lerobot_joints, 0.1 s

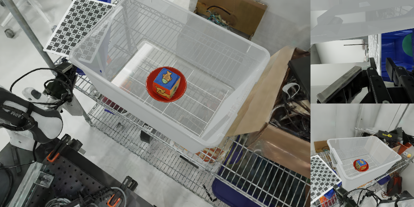R joints 46 44 -10 -133 -156 96 96, 574 285 139, 97 26 -1, -2 3 -100, 24. Camera 327 -255 903, 34 24 -91, 58 -81 0
{"j1.pos": 46.0, "j2.pos": 43.6, "j3.pos": -9.7, "j4.pos": -133.1, "j5.pos": -156.2, "j6.pos": 96.5, "j7.pos": 96.5, "grip.pos": 27}

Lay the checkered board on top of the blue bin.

{"j1.pos": 45.5, "j2.pos": 44.6, "j3.pos": -10.0, "j4.pos": -131.2, "j5.pos": -156.3, "j6.pos": 97.5, "j7.pos": 96.4, "grip.pos": 1}
